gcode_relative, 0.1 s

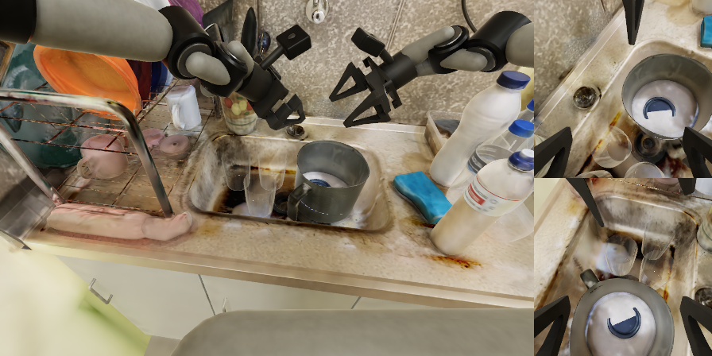R 531 -98 184, -8 77 -63, 99 12 3, 89. L 534 10 192, 44 -64 -63, -88 -43 -18, 89. Base. Camera 65 60 462, 70 -2 -72, -1 -100 1

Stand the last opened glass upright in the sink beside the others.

T1 G91 G1 X-2.1 Y1.2 Z-2.1 A0.0 B0.3 C0.3 S89.6
T2 G91 G1 X0.0 Y0.0 Z0.0 A0.0 B0.0 C0.0 S89.8
